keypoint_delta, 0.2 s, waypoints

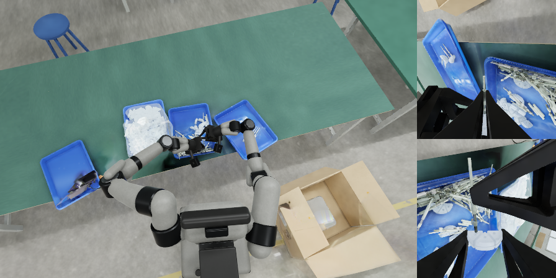R -43 1158 496, -77 64 -7, -63 -77 -7, 39. L -42 1159 444, 59 79 19, -79 61 -7, 3. Camera 1284, -1 92 39, 100 1 0

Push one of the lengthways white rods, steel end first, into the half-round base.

R500502499476470497525530503 L500500507504497498497503498
